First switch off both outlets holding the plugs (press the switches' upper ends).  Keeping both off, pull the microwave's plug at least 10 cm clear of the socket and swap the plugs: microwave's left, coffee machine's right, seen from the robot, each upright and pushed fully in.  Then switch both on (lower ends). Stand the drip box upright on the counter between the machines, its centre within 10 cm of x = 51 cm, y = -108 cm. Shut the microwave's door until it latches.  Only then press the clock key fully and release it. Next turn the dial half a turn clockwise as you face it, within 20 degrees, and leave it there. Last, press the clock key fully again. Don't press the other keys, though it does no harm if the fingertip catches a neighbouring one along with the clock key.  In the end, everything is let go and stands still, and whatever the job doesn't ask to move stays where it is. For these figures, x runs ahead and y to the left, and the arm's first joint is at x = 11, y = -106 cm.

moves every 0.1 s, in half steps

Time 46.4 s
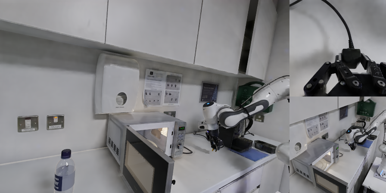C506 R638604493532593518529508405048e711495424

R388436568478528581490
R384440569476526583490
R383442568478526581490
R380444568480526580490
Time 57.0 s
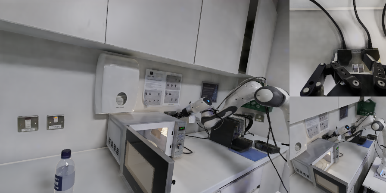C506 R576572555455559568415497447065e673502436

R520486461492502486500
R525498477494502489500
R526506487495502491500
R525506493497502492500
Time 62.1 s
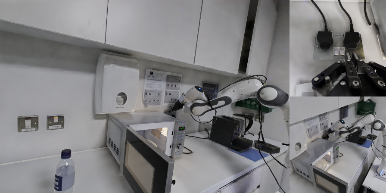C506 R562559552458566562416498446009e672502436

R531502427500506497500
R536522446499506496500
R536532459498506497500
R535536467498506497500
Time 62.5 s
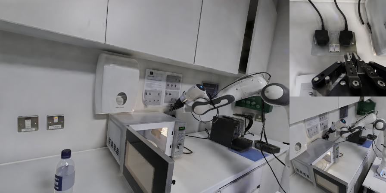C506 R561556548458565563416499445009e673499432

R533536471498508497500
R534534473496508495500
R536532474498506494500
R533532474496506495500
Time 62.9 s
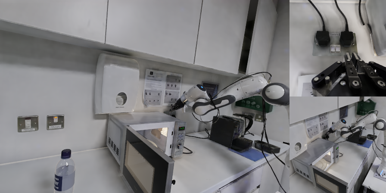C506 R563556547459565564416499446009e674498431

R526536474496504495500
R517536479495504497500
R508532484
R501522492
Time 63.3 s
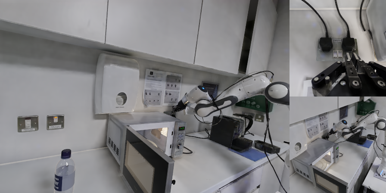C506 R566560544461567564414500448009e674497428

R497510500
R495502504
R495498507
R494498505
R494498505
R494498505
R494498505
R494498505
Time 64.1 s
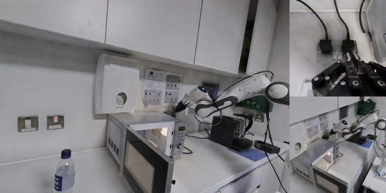C506 R566561544461567563414499448009e674497428

R495500504
R497502505
R498502504
R498504504
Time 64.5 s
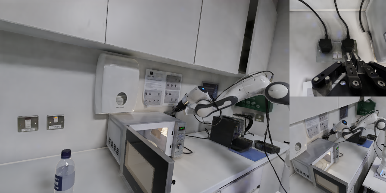C506 R566560544461567563414499448009e674497428

R497504502
R497502502
hold
hold
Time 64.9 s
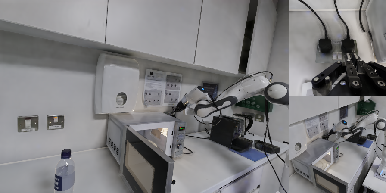C506 R566561544461567563414499448009e674497429

hold
hold
hold
R520504489499500498528
R539508479499502498528
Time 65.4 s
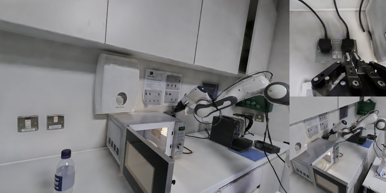C506 R566561544461567563414499448015e674497428

R574514461498506497525
R606516444498508497516
R649518420495512497508
R681520400492516496500
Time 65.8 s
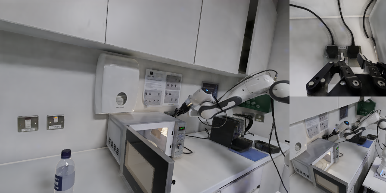C506 R576564540463569563413499451036e678494422

R702524385491518495500
R715526378492520493500
R719526374494520492500
R720528376495518494500
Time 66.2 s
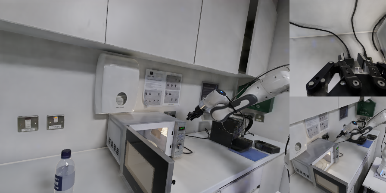C506 R602568528471573562409499459036e685488402

R716526379493516495500
R712526385490516497500
R710528391489514499500
R705530395486512498500e592534345
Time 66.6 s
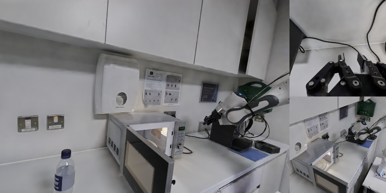C506 R632571517479576561406501466036e696488382

R703530402485510497500e587544352
R700528407483508498500
R699526416483508498500
R698526421483506498500
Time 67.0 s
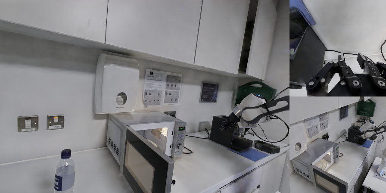C506 R662574509484582555404501471036e706493367

R695526427483506498500
R693526431483506498500
R687528446482504497500
R684528461479500493500
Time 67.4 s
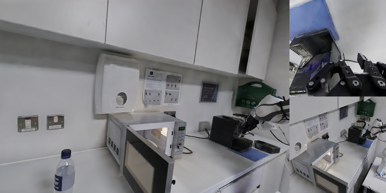C506 R692577502487587548403500475036e711498357

R679528490475496492500
R676524519471492490500
R674524555464488487500
R674526584459486484500
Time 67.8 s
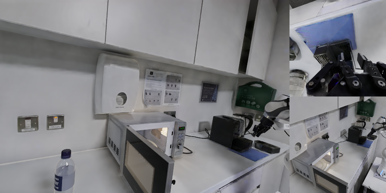C506 R719579503489592538404500472036e712495364

R669530606455484482500
R664532623452482482500
R659530629452480482500
R661530632455480482500
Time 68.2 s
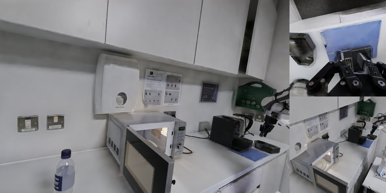C506 R744582516493598518406500465036e709489395

R656530629461478483500
R653536621468476485500
R644546610476474489500
R642552602482472494500
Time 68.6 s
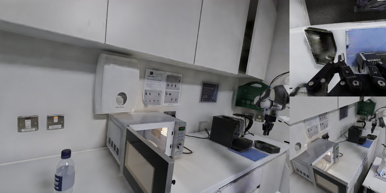C506 R762584530500600505410502456036e699494428

R638550592489472499500
R632544589492472503500
R618536580498474507500e598612604
R603528574499478508500e603608581
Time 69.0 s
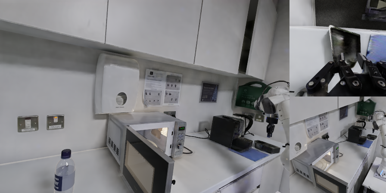C506 R783591543503600499418502442036e706511451

R579520560502482509500
R561512551503486508500
R534506537503490508500
R516502526503494508500
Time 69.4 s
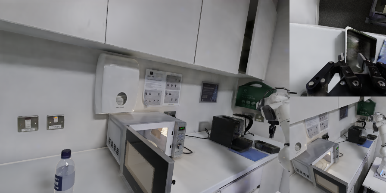C506 R793594548504600498422502437036e715521457

R504498518505498509500
R502496512505500509500
R501496507506500511500
R501498504506502511500
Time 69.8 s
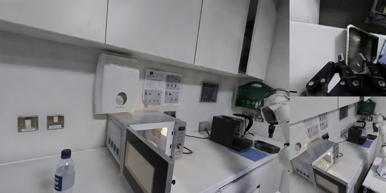C506 R793594550503600498423501436036e717523458

R503500500506500508500
R503500500504500505500
hold
R494500502
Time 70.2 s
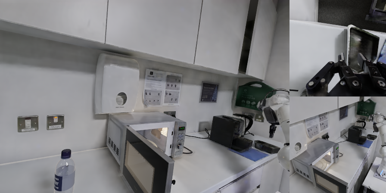C506 R794594550500600500423500437036e718523458

R494500502
hold
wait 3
R499510496
R496522495
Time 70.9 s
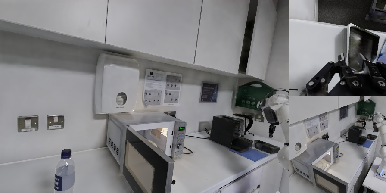C506 R793594551499600500423500436036e718523458

R495540494
R494558492499498498500
R495570494
R495574494502496499500
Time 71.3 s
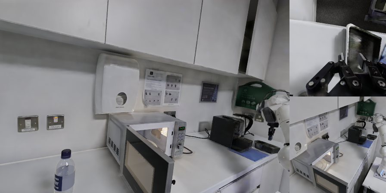C506 R792601550499600499423498436036e717524459

R496566495
R499556496
R500548497
R500544500
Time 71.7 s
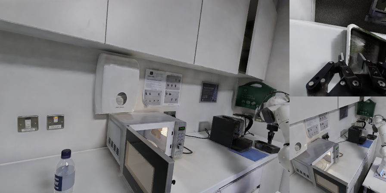C506 R792608549499600498424498435036e717525460

R500532500
R498520501
R500510503
R500506503
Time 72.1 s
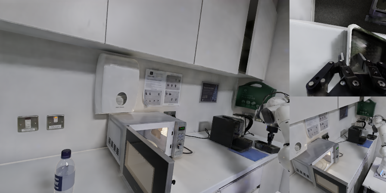C506 R792611549499600498424498435036e717525460

R501506502
R499504498
R498502497
R496504495
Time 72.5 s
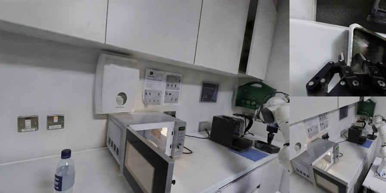C506 R792612550500600500424500435036e716525460

R496504495
R496504495
R496504495
R496504495
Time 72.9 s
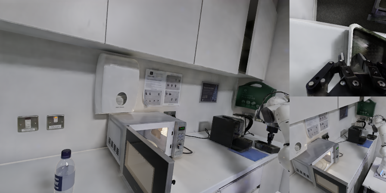C506 R792612549500600501424500435036e716524460

R498504497
R498502497
R499502498
R499502498500500500464
